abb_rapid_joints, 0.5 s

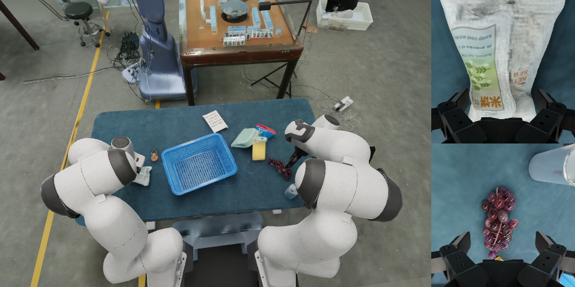R joints -19 7 -2 -138 17 132 51, 421 -371 108, -12 26 -96, -75 60 26, 85. L joints 21 19 8 -142 35 162 49, 414 484 27, -4 23 -97, -99 15 8, 85. Camera -32 4 1146, 48 0 -88, -2 -100 -2
T_ROB_R: MoveAbsJ [-18.6,7.3,-1.9,-138.5,16.7,132.3,51.2], vmax, fine, tool0;
T_ROB_R: g_MoveTo 85.0;
T_ROB_L: MoveAbsJ [20.5,18.8,8.2,-142.1,35.3,161.9,48.8], vmax, fine, tool0;
T_ROB_L: g_MoveTo 85.0;

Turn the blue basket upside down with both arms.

T_ROB_L: MoveAbsJ [20.6,9.2,5.3,-144.6,29.8,154.5,53.2], vmax, fine, tool0;
